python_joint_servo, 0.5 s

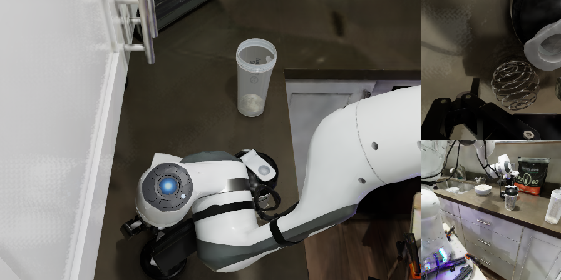R joints 2 26 6 -104 -32 140 66, 704 45 23, 26 -27 -93, 58 81 -7, 87. Camera 448 437 906, 19 -56 -80, -95 -32 0
arm.servo_j([0.043, 0.460, 0.099, -1.808, -0.559, 2.442, 1.154])
arm.gripper.move(0.087)

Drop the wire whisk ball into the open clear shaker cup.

arm.servo_j([0.043, 0.438, 0.095, -1.839, -0.568, 2.446, 1.158])
arm.gripper.move(0.037)
